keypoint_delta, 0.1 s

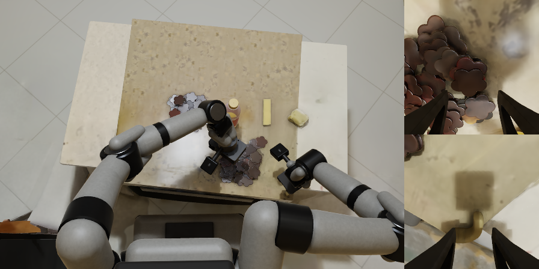R 288 1189 217, -1 100 -1, 83 1 56, 38. L 91 1197 308, 6 99 -10, -78 11 61, 52. Camera 1234, 1 95 30, 100 -1 0

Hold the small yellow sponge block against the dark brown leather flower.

R502504500500500501500500501 L501505498495501503503500498
